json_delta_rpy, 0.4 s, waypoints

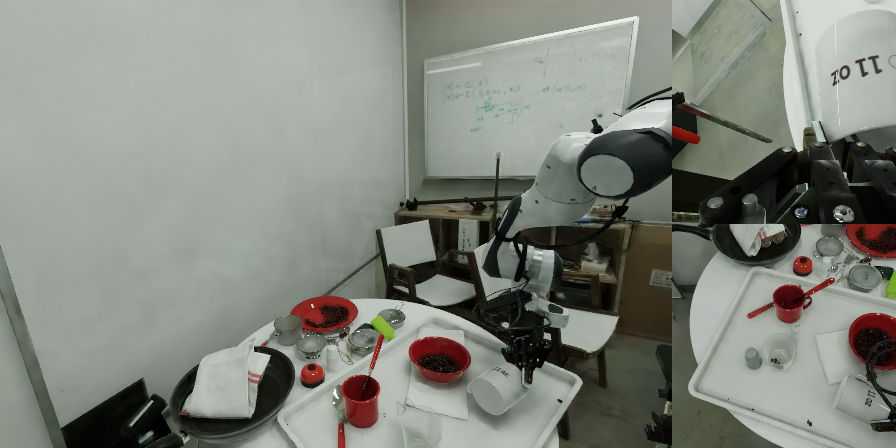R 418 -174 100, -7 86 -51, 71 -31 -63, 8. Camera 396 561 647, 55 -80 -24, -83 -55 -6

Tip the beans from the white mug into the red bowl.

{"arm": {"position": {"x": -19.1, "y": -4.2, "z": -32.3}, "rotation": {"roll": -5.8, "pitch": -3.2, "yaw": 3.5}, "grip": 0.00}}
